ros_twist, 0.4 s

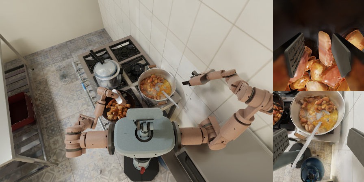R 417 -356 466, 42 38 -83, 55 -83 -10, 82. L 476 145 84, 28 -31 -91, -85 -52 -9, 37. Camera -199 32 1391, 51 0 -86, -3 -100 -2

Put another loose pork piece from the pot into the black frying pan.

right_twist: {linear: {x: 0.000, y: 0.000, z: 0.000}, angular: {x: 0.00, y: 0.00, z: 0.00}}
right_gripper: {position: 0.082}
left_twist: {linear: {x: -0.001, y: -0.039, z: 0.130}, angular: {x: -0.05, y: -0.04, z: -0.04}}
left_gripper: {position: 0.041}
